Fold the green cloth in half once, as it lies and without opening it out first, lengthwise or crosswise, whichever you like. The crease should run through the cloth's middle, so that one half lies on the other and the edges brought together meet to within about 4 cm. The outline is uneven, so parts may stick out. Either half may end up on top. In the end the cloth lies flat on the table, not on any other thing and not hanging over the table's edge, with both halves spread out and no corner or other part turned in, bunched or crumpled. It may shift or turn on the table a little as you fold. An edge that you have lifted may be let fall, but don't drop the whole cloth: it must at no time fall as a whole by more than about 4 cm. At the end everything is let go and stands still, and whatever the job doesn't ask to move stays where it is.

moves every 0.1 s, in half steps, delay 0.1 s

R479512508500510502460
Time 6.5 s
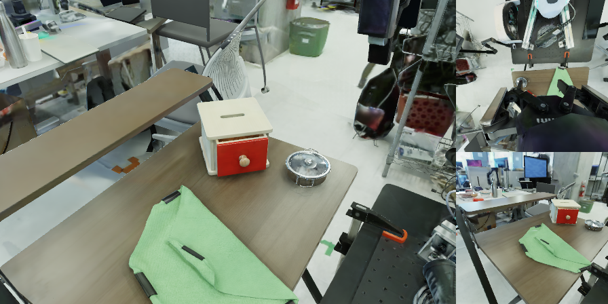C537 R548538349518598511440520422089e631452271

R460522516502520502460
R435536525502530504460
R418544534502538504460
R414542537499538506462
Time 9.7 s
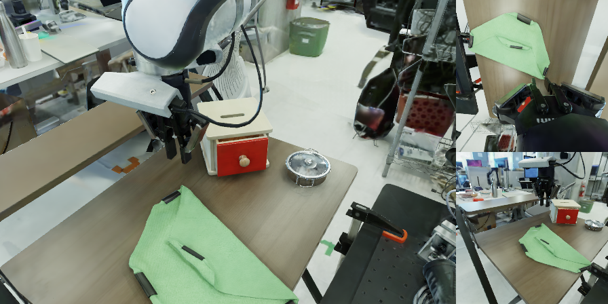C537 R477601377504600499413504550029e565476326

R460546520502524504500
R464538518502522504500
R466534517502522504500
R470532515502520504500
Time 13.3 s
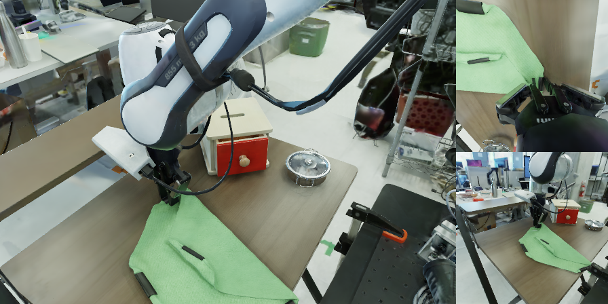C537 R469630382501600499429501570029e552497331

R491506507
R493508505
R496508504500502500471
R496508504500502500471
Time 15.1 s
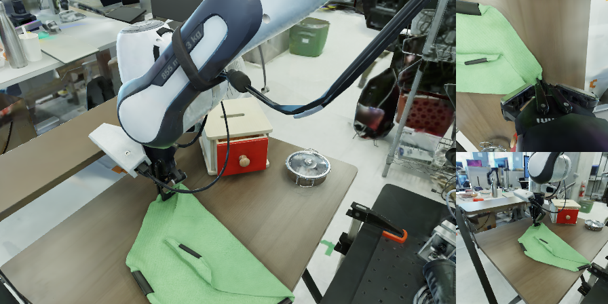C537 R466628384499600500429499571009e552497331

R517358488498504496492
R524360482499504494492
R530404479497504494492
R533436477497502494492
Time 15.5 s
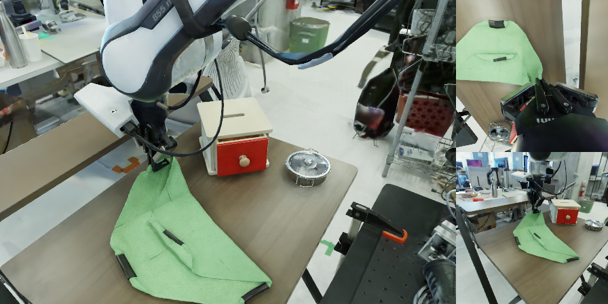C537 R463610385497600501430497572009e555490329

R534458479497502494492
R534470479497502494492
R532472481497500494492
R528468481497500494492
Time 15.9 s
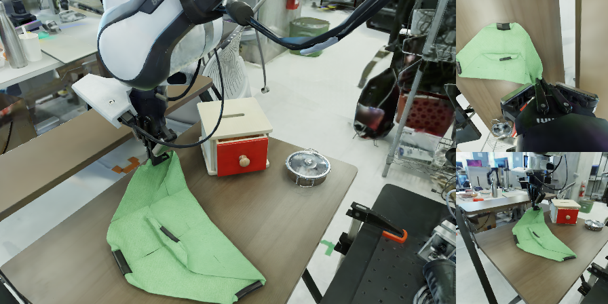C537 R464607385498600501431498572009e556487328

R524468484
R517470488
R511478493
R504490496
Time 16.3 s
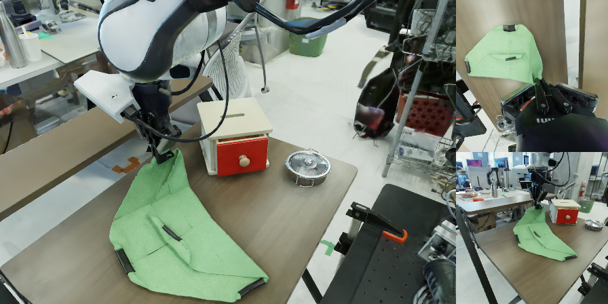C537 R467604383500600499431501572009e557484327

hold
R498506502
R496508504
R493506505
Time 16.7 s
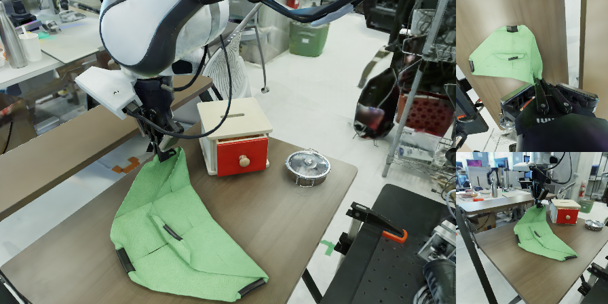C537 R468603382501600499431501572009e558483326

R491504505
R491504505
R491504505
R491504505
R491504505
R501484492502504502492
R510462479502508502492
R531436453502510502492
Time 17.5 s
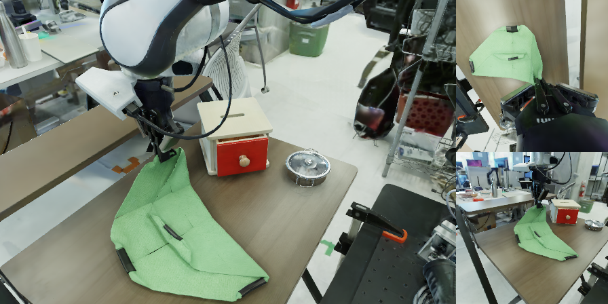C537 R468603382501600499432501573009e559482325

R554412429502510502492
R573414413500510500492
R584422406500510500492
R586440410500510500492
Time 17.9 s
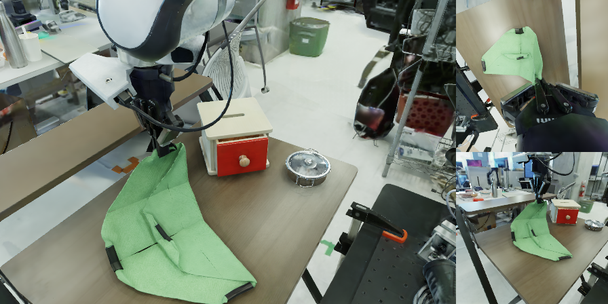C537 R471594375500600500435501576009e563475321

R588460413500510500492
R588474413502510502492
R583484416502508502492
R583494414502508502492
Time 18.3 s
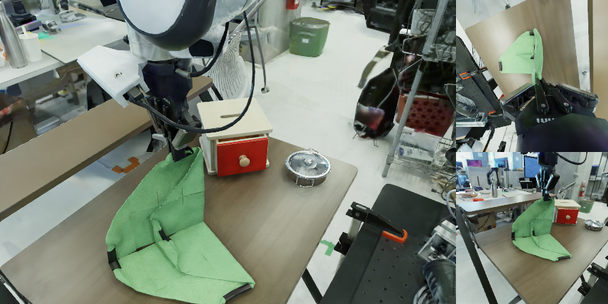C537 R480588363502600499439502580009e571465314

R581502414504508504492
R581508414504508504492
R579518416504508504492
R579526418504508504492
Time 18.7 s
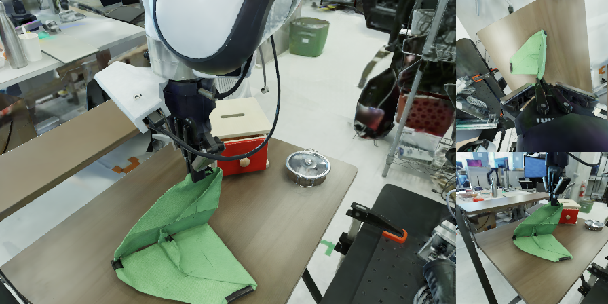C537 R489590352502600499443502582009e577460309

R577532422504508504492
R560520442504504504492
R556528446504504502492
R552536447504504504492
